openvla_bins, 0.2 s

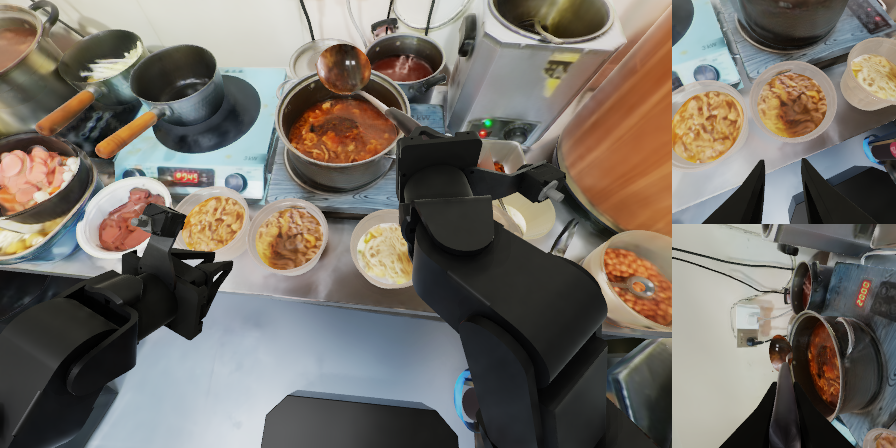R 99 -98 331, 6 -74 67, 15 68 72, 12. L -159 53 385, 33 -27 90, 90 38 -22, 27. Camera 552, -4 -43 -90

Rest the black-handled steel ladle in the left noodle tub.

128 128 128 128 128 128 0 128 128 128 128 128 128 71
